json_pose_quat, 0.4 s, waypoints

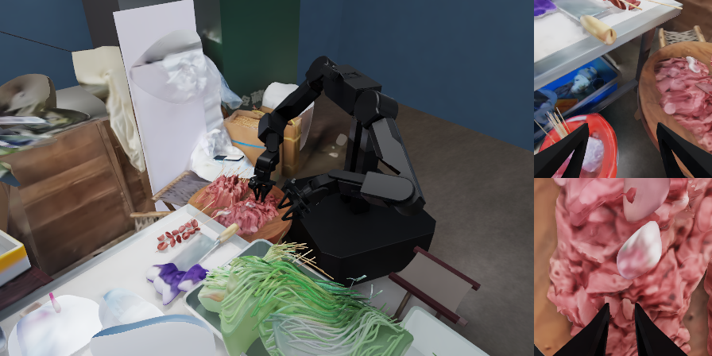R 383 -11 52, 24 19 -95, 61 -79 0, 24. L 391 265 190, 80 -15 -58, -19 -98 -1, 67. Camera 843 1303 1116, -29 -77 -56, -94 35 0
{"right": {"position": [0.383, -0.011, 0.052], "rotation": [0.052, -0.935, -0.318, -0.147], "gripper": 0.024}, "left": {"position": [0.391, 0.265, 0.190], "rotation": [0.038, 0.884, -0.085, 0.459], "gripper": 0.067}}

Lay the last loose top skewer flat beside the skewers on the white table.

{"right": {"position": [0.381, -0.032, 0.103], "rotation": [0.047, -0.922, -0.339, -0.182], "gripper": 0.025}, "left": {"position": [0.391, 0.266, 0.190], "rotation": [0.039, 0.884, -0.086, 0.459], "gripper": 0.068}}
